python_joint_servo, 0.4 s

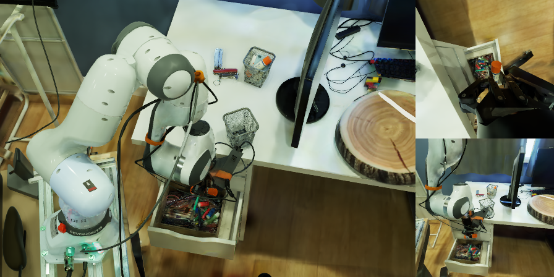R joints 33 40 -15 -149 -33 192 -87, 350 135 -29, 5 -3 -100, -61 -79 0, 24. Camera 183 -659 1476, 12 55 -83, 98 -21 0
arm.servo_j([0.572, 0.691, -0.258, -2.600, -0.567, 3.355, -1.522])
arm.gripper.move(0.024)

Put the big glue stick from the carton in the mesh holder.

arm.servo_j([1.164, 0.353, -0.687, -2.623, -0.494, 2.897, -1.249])
arm.gripper.move(0.000)
